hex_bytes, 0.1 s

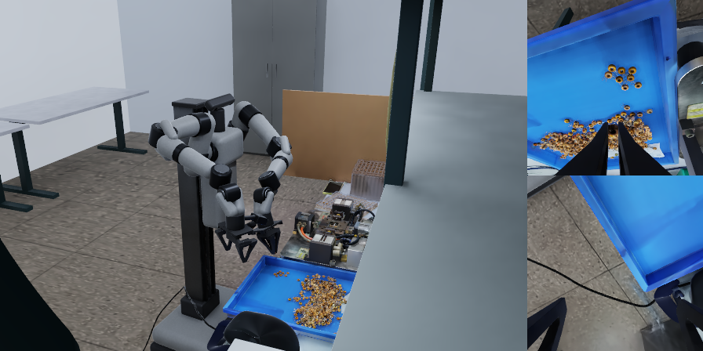R -84 711 1255, 0 100 0, 61 0 -80, 89. L 34 785 1402, 28 93 -24, 64 0 77, 8. Base. Camera 881, 0 34 94, 100 0 0

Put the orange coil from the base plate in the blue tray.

800800800800800800000800800800800800800FFF8348237DF
